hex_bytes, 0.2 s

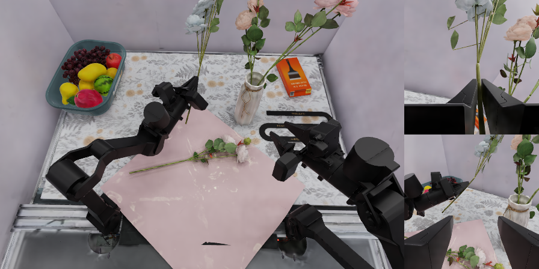R 192 492 263, -59 24 77, 80 8 59, 45. L -15 587 494, 52 -20 83, 64 -56 -53, 3. Camera 845, 1 89 46, 100 -1 0

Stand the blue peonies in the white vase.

A957F16B17F58B88BD7B08E2A6976F61193E764FFF
